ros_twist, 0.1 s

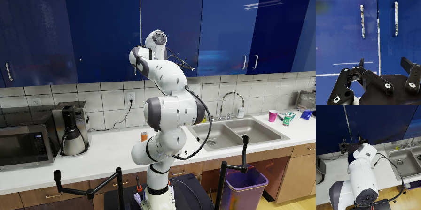R 478 -53 787, 97 0 -24, 1 100 2, 87. Camera -732 202 886, 90 -25 -36, -27 -96 0

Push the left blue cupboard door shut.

twist: {linear: {x: 0.000, y: 0.000, z: 0.000}, angular: {x: 0.00, y: 0.00, z: 0.00}}
gripper: {position: 0.087}
